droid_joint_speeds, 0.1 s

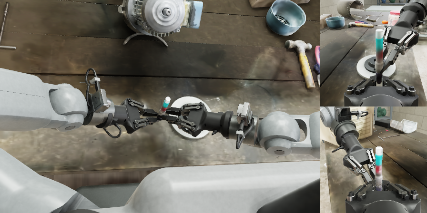R joints 15 21 -93 129 58 2 7, 335 9 99, 37 80 -47, 91 -42 0, 17. L joints 143 38 -64 -114 -61 -17 7, 336 13 72, 15 -87 -47, -98 -17 1, 14. Camera 0 201 850, 42 -22 -88, -9 -98 20

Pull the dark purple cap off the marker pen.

[0.09, -0.08, 0.04, 0.10, 0.07, -0.11, -0.05, 1.00, 0.00, 0.00, 0.00, 0.00, 0.00, 0.00, 0.00, 1.00]
